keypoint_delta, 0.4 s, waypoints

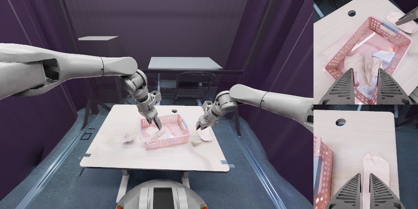R 287 607 628, -8 90 42, 100 6 7, 25. L -12 516 562, 22 94 25, 75 0 -67, 69. Base. Camera 641, 0 55 84, 100 0 0

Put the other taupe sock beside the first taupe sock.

R500469472493500495502501498 L511550518505499498500499506 B500500500
